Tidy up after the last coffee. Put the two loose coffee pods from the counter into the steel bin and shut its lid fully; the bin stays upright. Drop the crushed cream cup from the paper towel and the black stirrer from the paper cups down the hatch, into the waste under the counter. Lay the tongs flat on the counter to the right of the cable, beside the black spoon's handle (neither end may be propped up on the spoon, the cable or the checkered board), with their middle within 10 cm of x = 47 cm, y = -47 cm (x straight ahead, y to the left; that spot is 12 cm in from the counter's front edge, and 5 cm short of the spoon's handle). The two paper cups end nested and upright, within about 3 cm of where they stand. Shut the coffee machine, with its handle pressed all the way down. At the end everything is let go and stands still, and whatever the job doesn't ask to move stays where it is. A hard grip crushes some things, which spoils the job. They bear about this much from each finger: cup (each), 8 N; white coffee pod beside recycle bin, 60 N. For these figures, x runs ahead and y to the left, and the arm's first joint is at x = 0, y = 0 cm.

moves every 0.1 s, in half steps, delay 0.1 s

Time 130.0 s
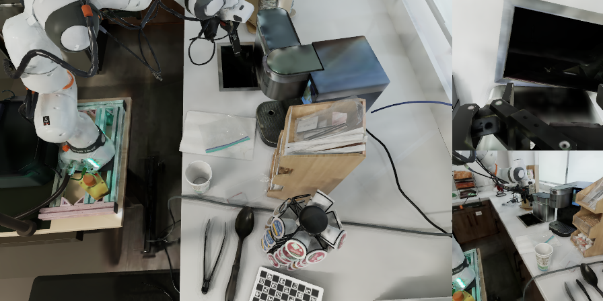C563 R508710462518598505477499597088e404612391

R481484495
R486494496
R489498497
R493498500
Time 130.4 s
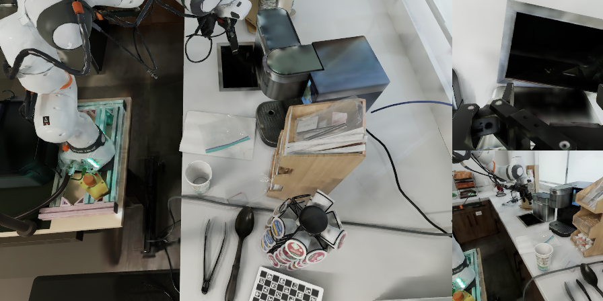C563 R506707461518598505477499597088e401611390

R497496502
R499496503
R501496502
R504496502
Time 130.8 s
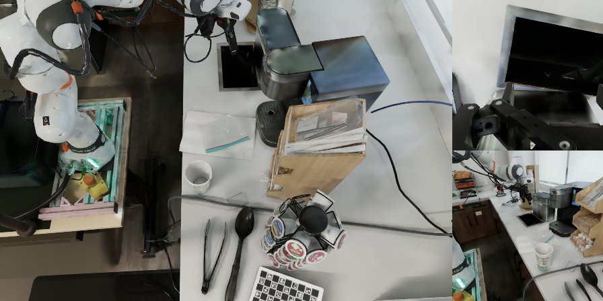C563 R505707460516599505477499597088e401611390

R504498502
R504498502
R504498502
R504498502
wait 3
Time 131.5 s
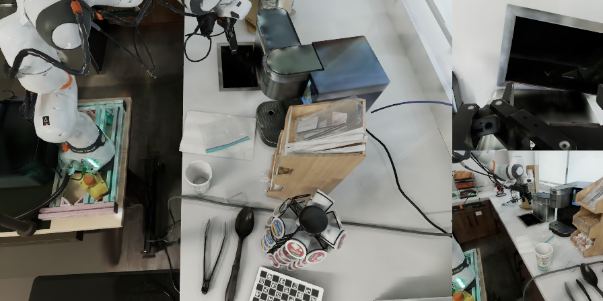C563 R505706460516599505477499597088e401611390

R501504502
R501504502
R501504502
R501504502
R501504502
R501504502
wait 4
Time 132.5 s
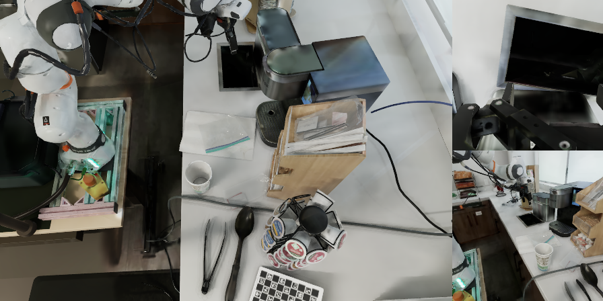C563 R505707460516599505477499597088e401611390

hold
hold
hold
hold
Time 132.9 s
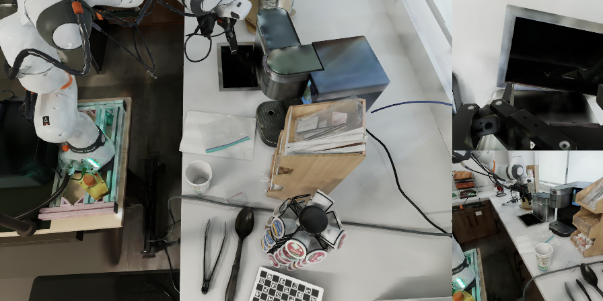C563 R505707460516599505477499597088e401611390

hold
hold
hold
hold
